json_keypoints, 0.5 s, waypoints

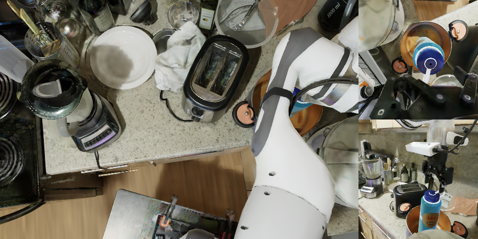R 596 -182 314, 1 -1 -100, 0 100 -1, 88. Camera 264 84 1147, 19 4 -98, 24 -97 0
{"arm": {"points": [594.4, -180.2, 433.8, 595.8, -235.3, 314.4, 595.6, -127.8, 313.2]}}

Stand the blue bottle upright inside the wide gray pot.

{"arm": {"points": [589.6, -178.2, 471.8, 591.1, -232.4, 352.0, 590.7, -124.8, 351.6]}}
